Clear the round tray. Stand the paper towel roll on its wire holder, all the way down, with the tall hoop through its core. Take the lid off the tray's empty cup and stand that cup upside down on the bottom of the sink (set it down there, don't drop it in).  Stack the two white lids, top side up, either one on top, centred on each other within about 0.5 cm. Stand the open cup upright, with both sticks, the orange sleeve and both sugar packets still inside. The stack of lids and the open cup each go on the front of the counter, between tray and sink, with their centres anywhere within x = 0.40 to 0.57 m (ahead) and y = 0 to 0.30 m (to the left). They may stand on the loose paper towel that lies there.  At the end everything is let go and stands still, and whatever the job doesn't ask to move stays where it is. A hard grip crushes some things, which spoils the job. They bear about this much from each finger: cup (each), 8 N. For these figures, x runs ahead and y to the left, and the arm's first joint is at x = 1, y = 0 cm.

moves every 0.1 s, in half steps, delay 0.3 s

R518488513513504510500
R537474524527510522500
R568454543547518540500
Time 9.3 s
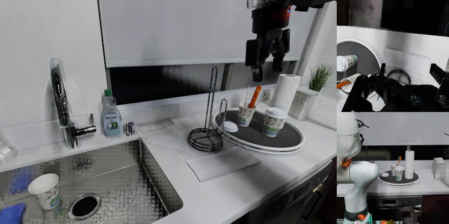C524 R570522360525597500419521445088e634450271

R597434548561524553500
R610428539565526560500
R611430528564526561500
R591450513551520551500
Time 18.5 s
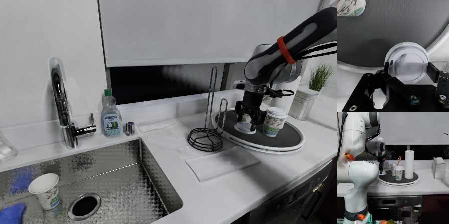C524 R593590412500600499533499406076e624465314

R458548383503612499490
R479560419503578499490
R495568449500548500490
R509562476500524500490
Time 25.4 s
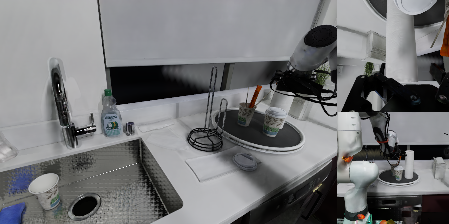C524 R644544440540557571413500549088e638454296

hold
hold
hold
hold
hold
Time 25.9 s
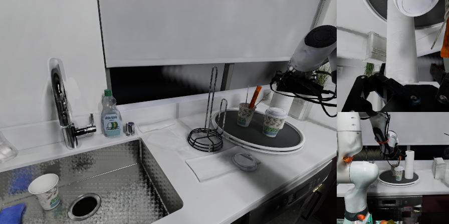C524 R644544439540558571413500549088e638454295

R514500522
R529502542
R540502561
R544506579
R542510589
R538514593
R530514590
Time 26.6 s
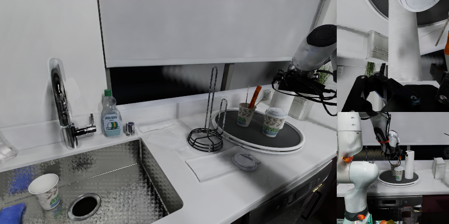C524 R648543442541557571413499550088e638454297

R528512586
R518512569
R511510552
R504510537
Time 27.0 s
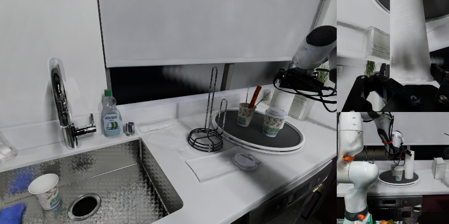C524 R654543450541558571414499550088e637457303

R501508529
R501506527
R502506523
R501506516500498500460
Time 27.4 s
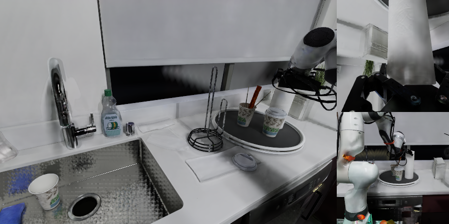C524 R655544455541557571413500550088e636459308

R500504509500500500460
R499502502500500500460
R499500497500500500460
R500470496500500500460
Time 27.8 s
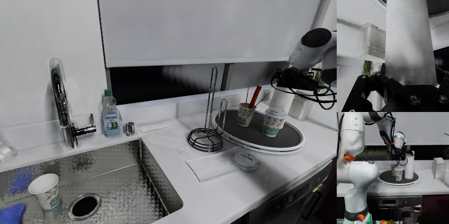C524 R655545458540558571413500549084e635461310

R500438496500500500460
R498394495
R498358490
R497326483
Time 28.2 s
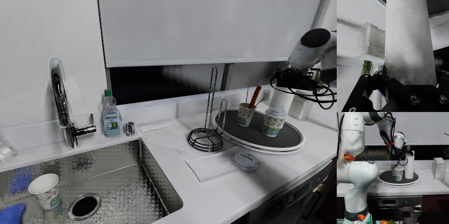C524 R655544458540558571413500549081e635461310

R499310475
R496304471
R495306469
R492310470
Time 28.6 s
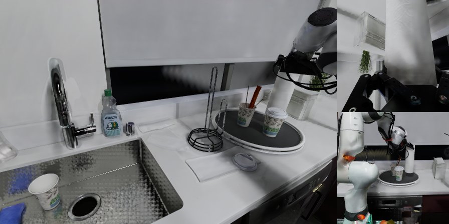C524 R655526461538557572412498548081e637458306

R490314471495502497490
R472320467495500497490
R454324462494498499490
R419344452494496499490
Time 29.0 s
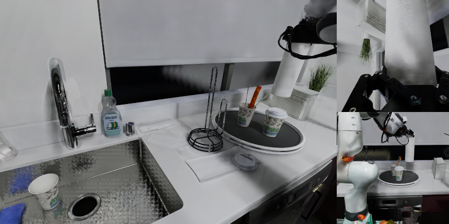C524 R654497460538556573412498548081e639455297

R392362444492492498490
R361398434492490498490
R346424427491488500490
R338450421491486500490
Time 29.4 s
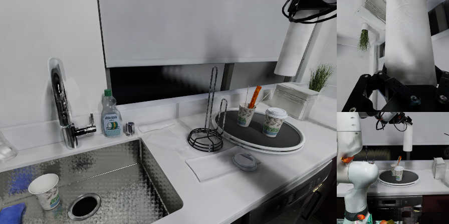C524 R647471457536556575411498545081e639453293

R337464418491486500490
R339472415494486499490
R340474413496486500490
R342474414498488499490
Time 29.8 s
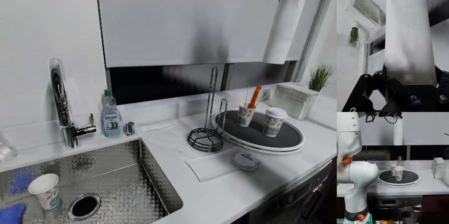C524 R622459450529557577407499536081e636452290

R346472414498490499490
R347472416499492497490
R348472419501494498490
R350476424502496496490
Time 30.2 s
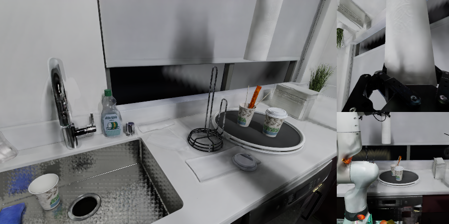C524 R595456441519559579403499525081e634452287

R349484430504498497490
R368494442504500497490
R385500452504502497490
R429512468504506497490
